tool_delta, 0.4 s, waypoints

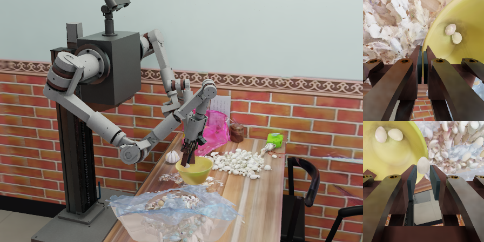R 17 719 1513, -25 97 3, -50 -10 -86, 20. L 44 768 1629, 6 93 -36, 17 -37 -91, 2. Camera 904, 0 34 94, 100 0 0

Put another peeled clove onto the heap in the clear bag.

R486576527511507515487 L502501497500500500498
